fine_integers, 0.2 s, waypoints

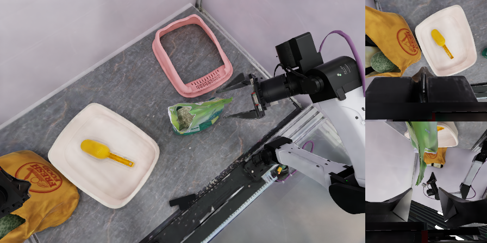R 221 -200 325, 43 69 -58, -90 38 -21, 64. L 362 296 329, 58 -5 -81, -13 -99 -3, 0. Camera 147 -2 801, 21 -16 -96, -62 -78 0
22062,-19976,32457,-13273,17812,4257,6364,36170,29621,32940,29690,-2134,9641,0

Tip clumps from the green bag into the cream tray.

22401,-19225,33457,-12892,16801,4461,6372,36102,29662,32966,29744,-2054,9621,0
